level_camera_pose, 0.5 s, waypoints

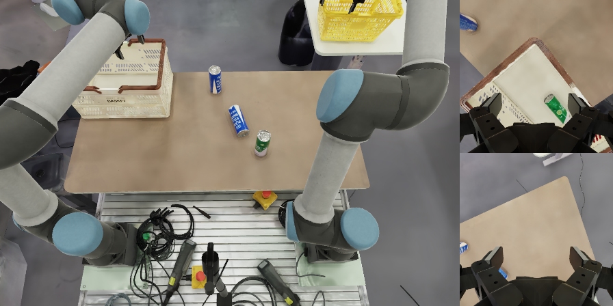R 354 622 833, -1 100 -1, 92 0 -38, 85. L -327 705 726, 0 100 -1, -63 0 -78, 85. Camera 1045, 1 90 43, 100 -1 0
R589656458499600499592500462085 L418676431500600499437500422085

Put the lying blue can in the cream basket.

L421673431500600500435500424085
